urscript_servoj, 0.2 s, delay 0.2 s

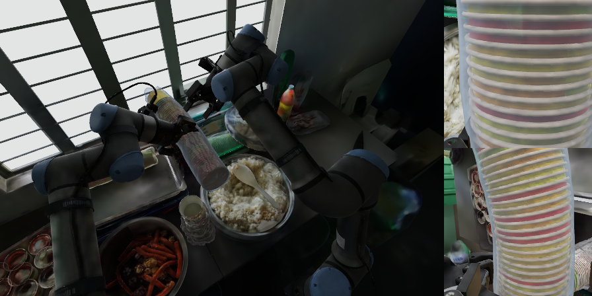R joints -82 -113 -44 -106 135 10, 630 -163 559, 0 71 -71, 0 -71 -71, 88. L joints -100 -107 -60 -93 46 -15, 575 -119 505, 0 -71 -70, 0 -70 71, 78. Camera 71 68 1129, 53 -32 -78, -52 -85 0
servoj([-1.4329, -1.9636, -0.7640, -1.8469, 2.3521, 0.1824]) # right
rq_move(0) # right
servoj([-1.7449, -1.8755, -1.0437, -1.6206, 0.8040, -0.2648]) # left
rq_move(27) # left

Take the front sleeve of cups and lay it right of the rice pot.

servoj([-1.4192, -1.9513, -0.8106, -1.7979, 2.3493, 0.2018]) # right
rq_move(1) # right
servoj([-1.7449, -1.8762, -1.0376, -1.6292, 0.8040, -0.2578]) # left
rq_move(142) # left
